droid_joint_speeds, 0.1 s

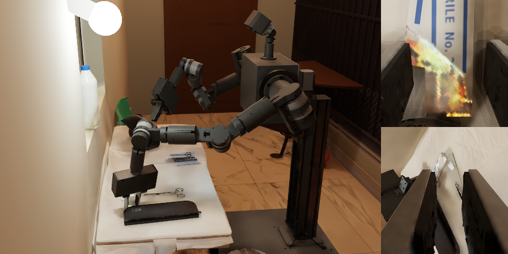R joints 160 -107 40 77 36 -80 -73, 500 33 241, 48 58 -66, -38 -54 -75, 11. L joints -149 -81 128 -36 -50 76 54, 599 363 16, 14 -27 -95, -91 -41 -2, 35. Camera 526 1775 833, -10 -93 -34, -99 10 0

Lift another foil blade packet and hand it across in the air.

[0.00, 0.00, 0.00, 0.00, 0.00, 0.00, 0.00, 0.65, -0.02, -0.02, 0.00, 0.05, 0.00, -0.01, 0.03, 0.65]
